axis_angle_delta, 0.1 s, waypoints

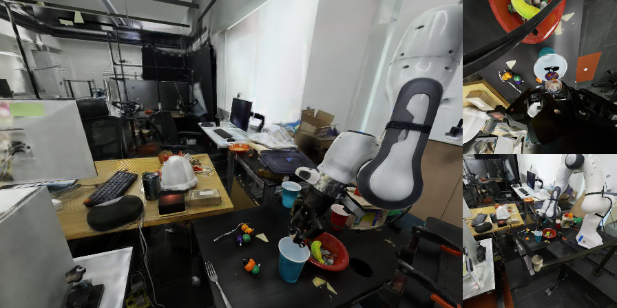R 447 156 174, 19 28 -94, -82 58 1, 41. Camera 247 601 602, 70 -61 -36, -65 -76 4

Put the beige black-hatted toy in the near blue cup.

position: -0.2 -0.2 -3.9; rotation: 0.09 -0.99 -0.14 0.3; gripper: 0.1
